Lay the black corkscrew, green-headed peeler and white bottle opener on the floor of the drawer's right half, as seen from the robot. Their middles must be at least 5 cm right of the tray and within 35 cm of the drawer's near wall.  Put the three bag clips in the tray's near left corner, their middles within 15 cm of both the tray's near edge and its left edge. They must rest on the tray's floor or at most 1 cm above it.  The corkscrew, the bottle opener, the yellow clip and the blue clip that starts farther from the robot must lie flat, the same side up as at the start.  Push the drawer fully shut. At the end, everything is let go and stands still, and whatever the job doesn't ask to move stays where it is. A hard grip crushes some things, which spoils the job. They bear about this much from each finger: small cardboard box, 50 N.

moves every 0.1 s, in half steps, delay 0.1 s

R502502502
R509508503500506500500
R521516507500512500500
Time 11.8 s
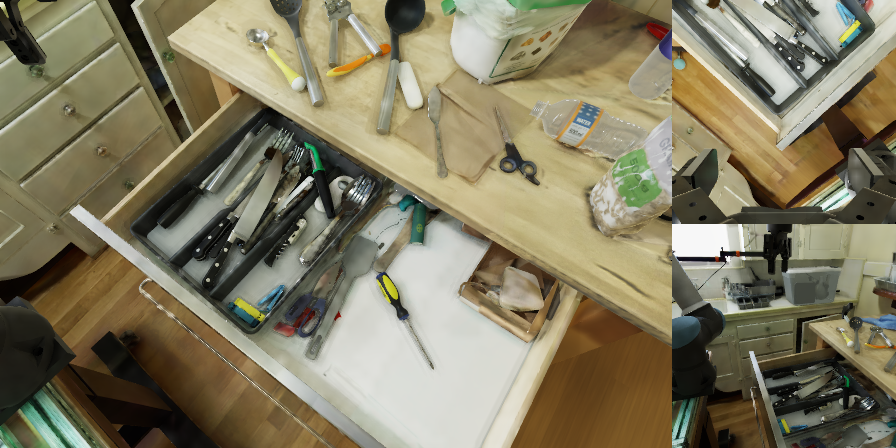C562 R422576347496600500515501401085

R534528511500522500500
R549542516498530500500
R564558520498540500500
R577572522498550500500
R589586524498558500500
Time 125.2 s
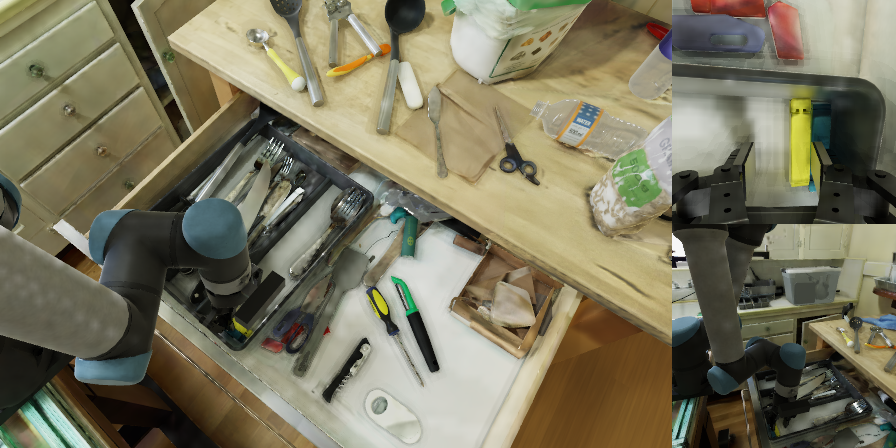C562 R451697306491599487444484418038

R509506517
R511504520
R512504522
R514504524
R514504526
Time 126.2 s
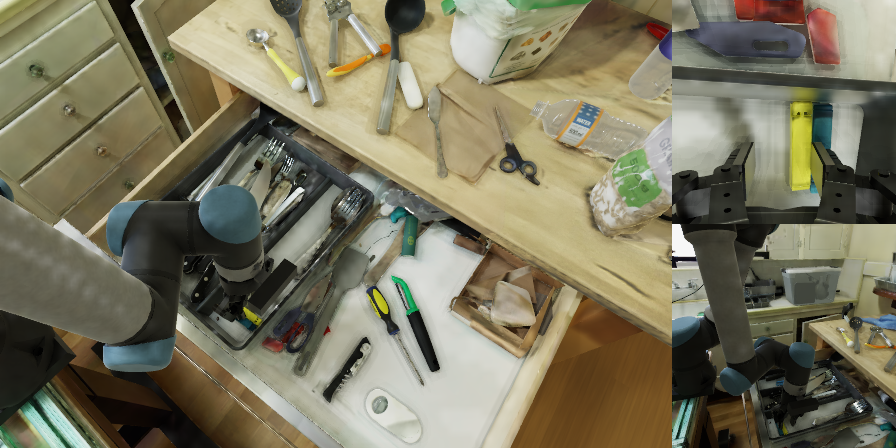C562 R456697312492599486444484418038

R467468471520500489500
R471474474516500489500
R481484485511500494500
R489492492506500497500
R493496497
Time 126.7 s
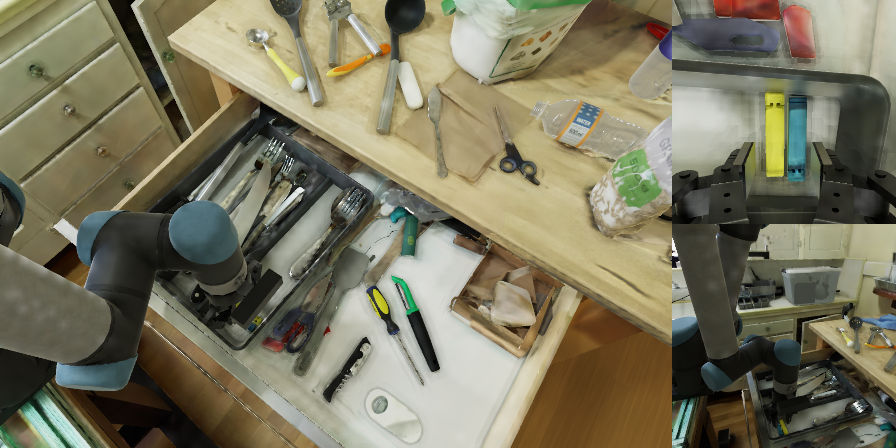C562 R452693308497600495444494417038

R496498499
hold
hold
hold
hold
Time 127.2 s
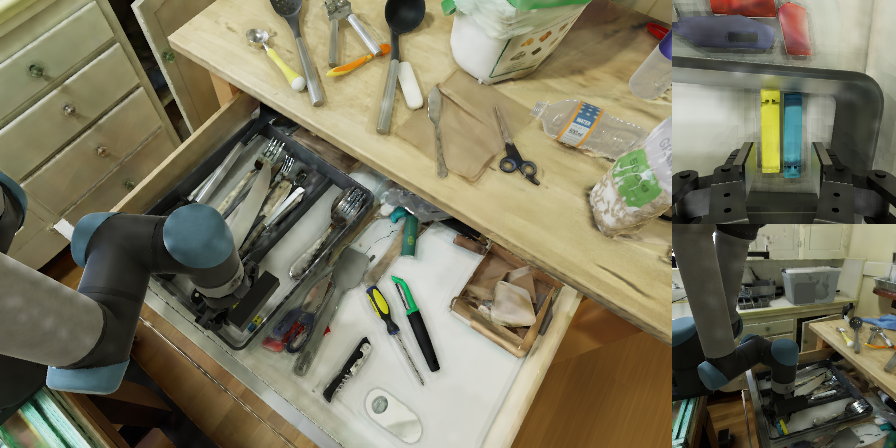C562 R451693308497600496444495417038

hold
R502504500
R502508500
R502510500
R500512500
R500512500
R500512500
R500512500
R500512500
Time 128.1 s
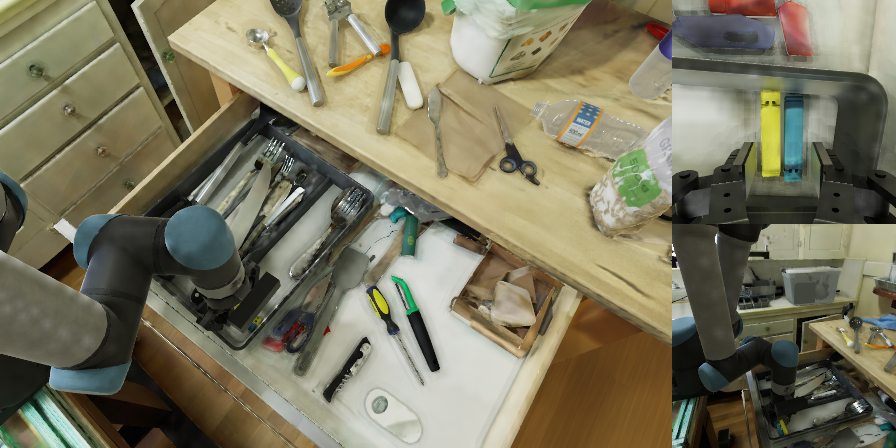C562 R451695308497600496444495417038

R500512500
R502510500
R502510500500502500500
R502510500
R500510500
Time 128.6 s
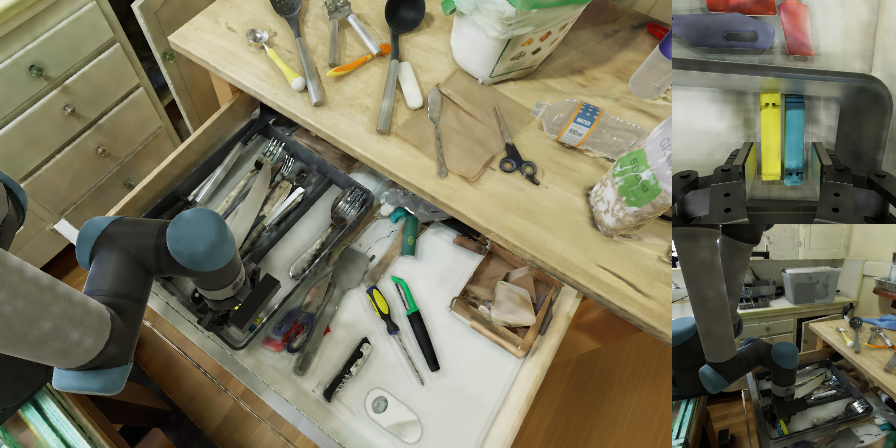C562 R452696308497600496444495418038

R500510500
R500512500
R500510500
R500508500
R502506500
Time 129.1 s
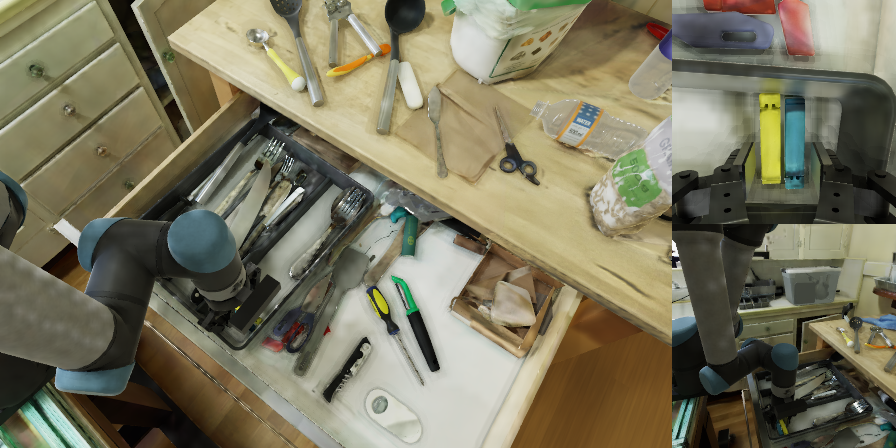C562 R451697308497600496443495418038

R502504500
hold
hold
hold
hold
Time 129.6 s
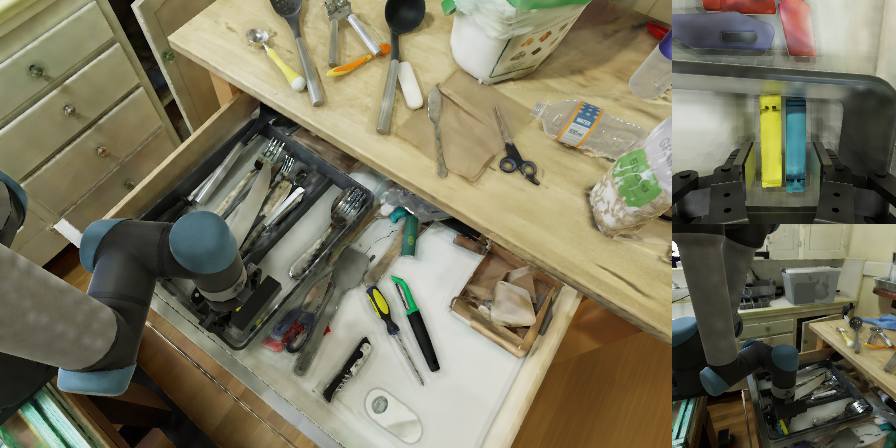C562 R452698308497600496443495418038

hold
R500500500500500500462
R498500500500500500462
R498500500500500500462
hold
R498500500500500500471
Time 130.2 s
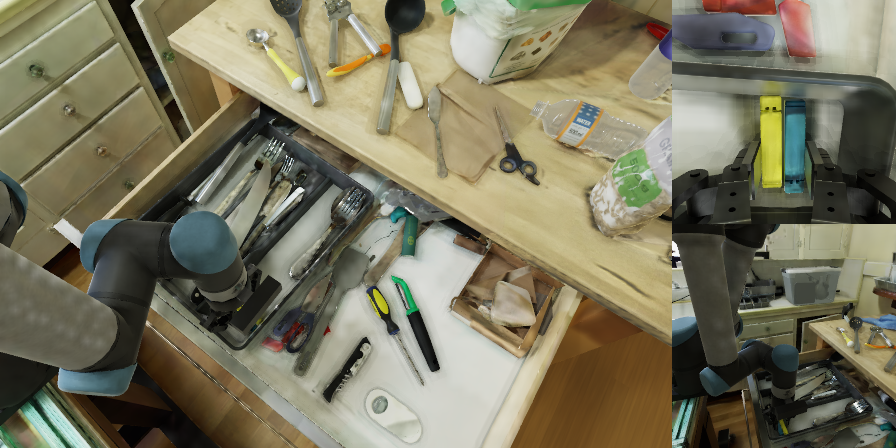C562 R452698308497600496443495418024

R496494501500500500476
R498496500500500500476
R498496500500500500477
R498496500
hold
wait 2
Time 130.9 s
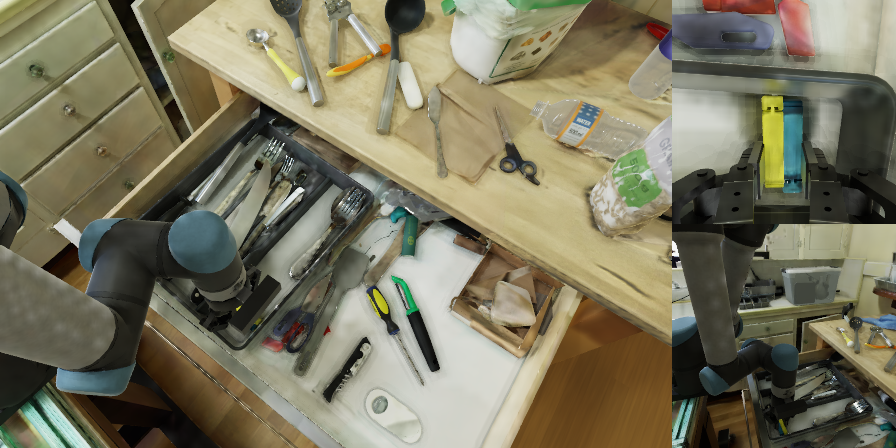C562 R452697308497600496443495418023

R503464508
R508430513
R513396518
R518374523
R513398520
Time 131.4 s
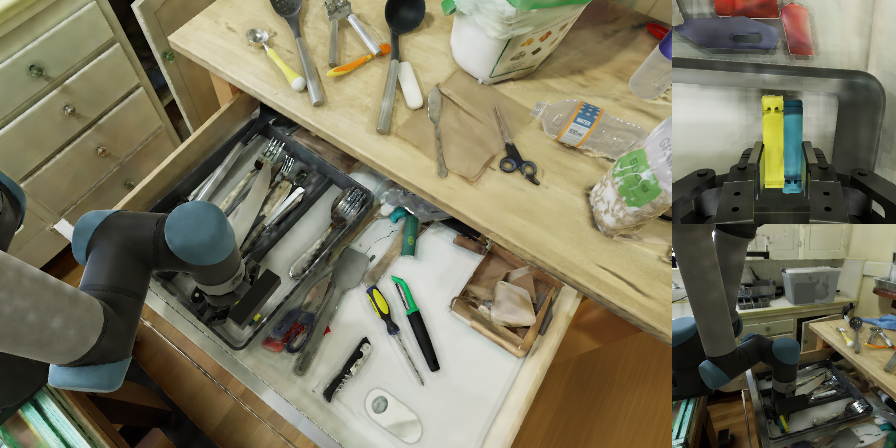C562 R452689310497600496443495418023

R510426514
R506458509
R505478505
R503490504
R502496502
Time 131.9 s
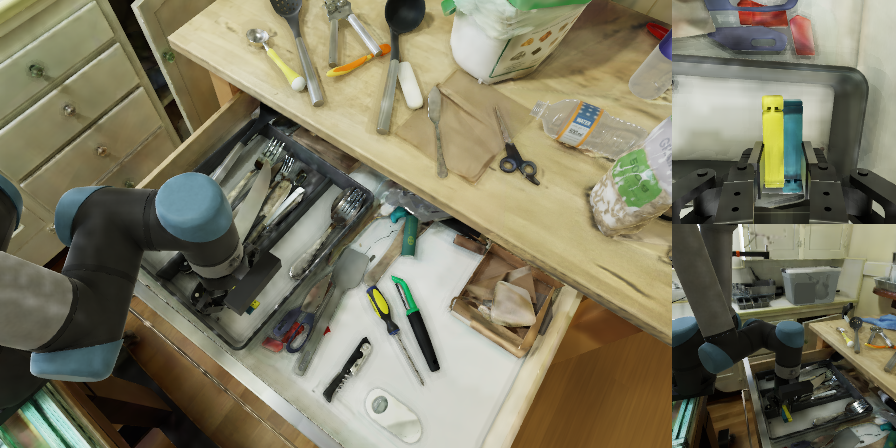C562 R453680311497600496443495418023

R502498502
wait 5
R497502505500496500490
R488504514500486500490
R473506531502470500490
R451508549502450502490
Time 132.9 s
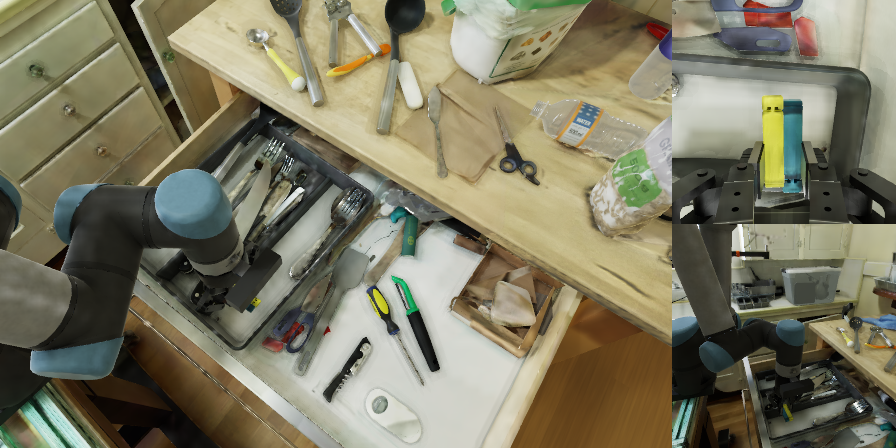C562 R453679312497600496446495416023

R430510566502428502490
R412510579504410501490
R393510588504394501490
R379510591504382501490
R367510589506376501490
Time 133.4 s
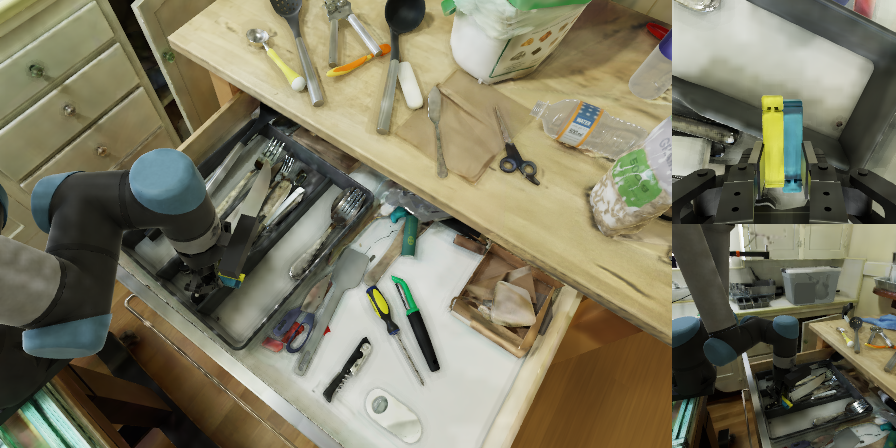C562 R442681323498600497485496401023

R359510582506372501490
R358508572506372499490
R362508561504378499490
R370506550504386499490
R383504539504400499490
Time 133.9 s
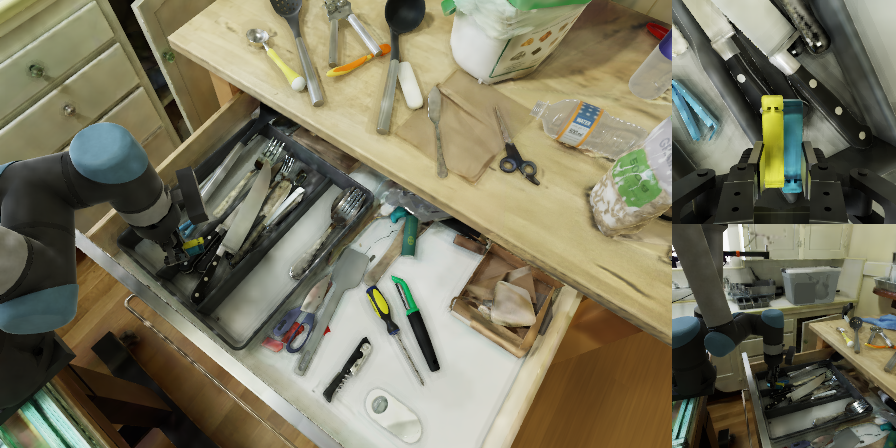C562 R421682335500600499548499412023

R403502528502418500490
R426502518502438500490
R451500510502460500490
R470500505500478500490
R484500503500488500490
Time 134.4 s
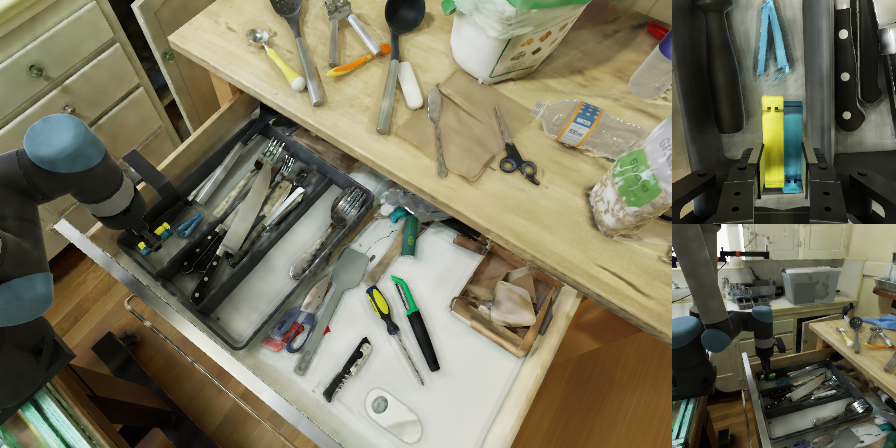C562 R410683338500600500576500435023

R492500499
R496500499
hold
hold
hold
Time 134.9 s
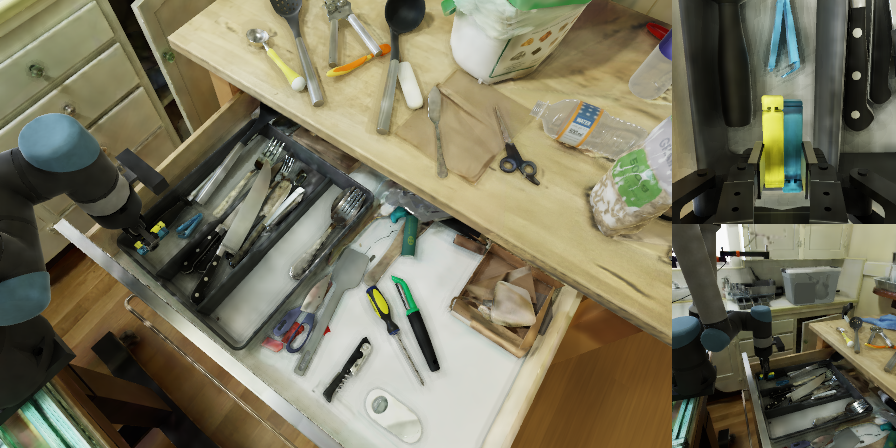C562 R409683339500600500577500437023

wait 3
R502512500
R502522500
R500532500
R500536500
R500536500
R498536498
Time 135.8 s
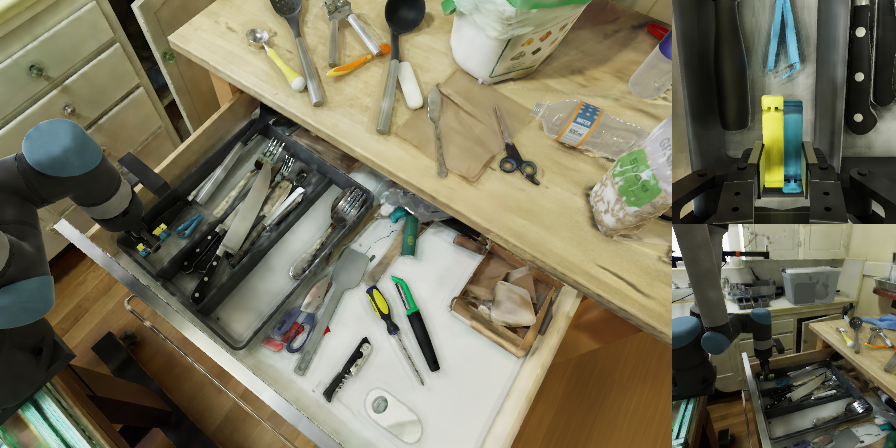C562 R409686339500600500577500437023

R498530498
R498528498
R498526498
R498524498
R498524498
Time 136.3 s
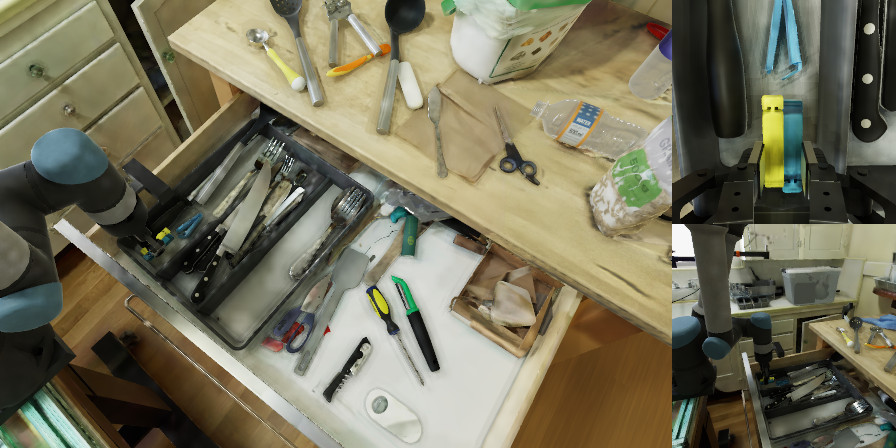C562 R409690339500600500577500437023

R500522498
R500520500
R500518500
R500516500
R500514500
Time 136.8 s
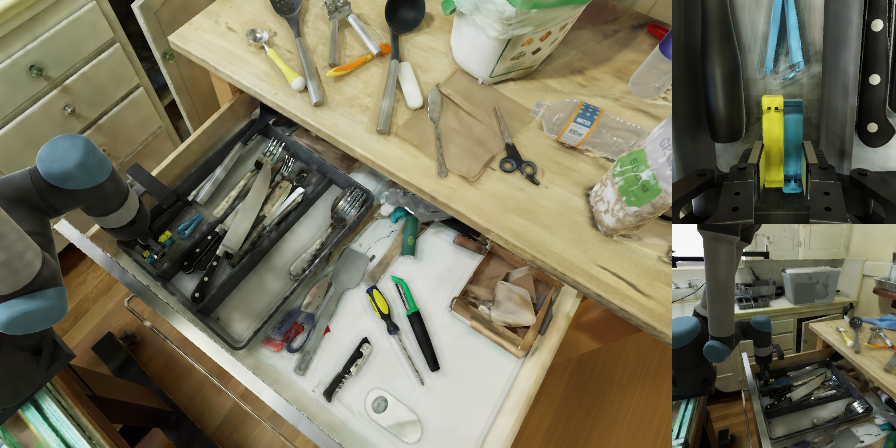C562 R409693338500600500577500437023

R500514500
R500512500
R500512500
R500512500
R500512500
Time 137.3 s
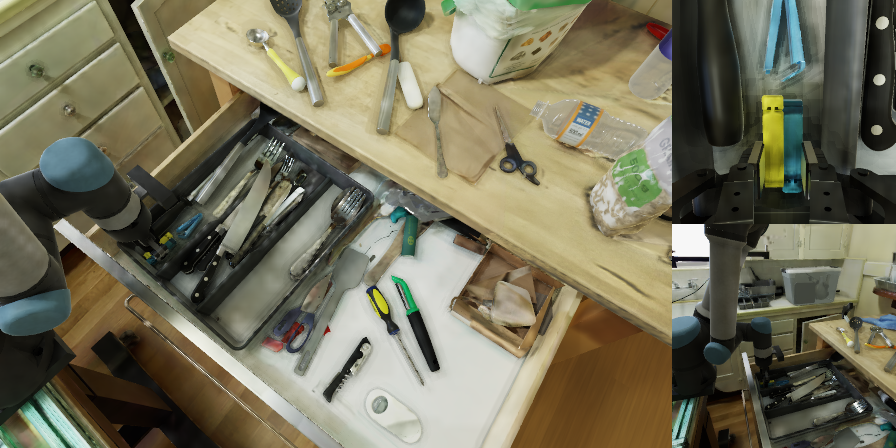C562 R409694338500600500577500437023

R500512500
R500510500
R500510500
R500510500
R502510500
